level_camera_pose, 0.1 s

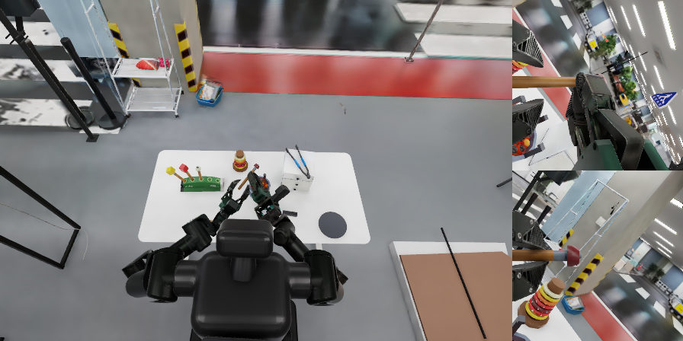R 5 1088 704, -31 12 94, 64 76 12, 14. L -34 1122 669, 44 9 89, 80 41 -44, 41. Camera 1339, 2 83 55, 100 -2 0
R501772426469512594564576512014 L491781417544509589580541456041

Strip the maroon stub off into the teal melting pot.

R501772426469512594564576512000 L492781419544509589580541456042
